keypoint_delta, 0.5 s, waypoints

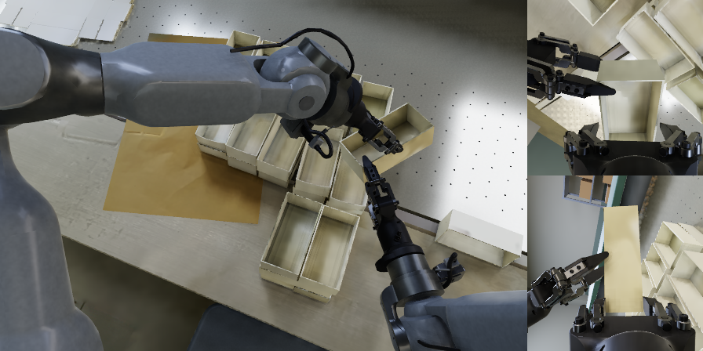R 191 717 354, -19 16 97, 22 97 -11, 52. L 227 690 410, 64 76 12, -44 23 87, 89. Camera 967, 0 90 43, 100 0 0

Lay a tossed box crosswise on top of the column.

R500500500501505500499496501 L504506501505498489495504510
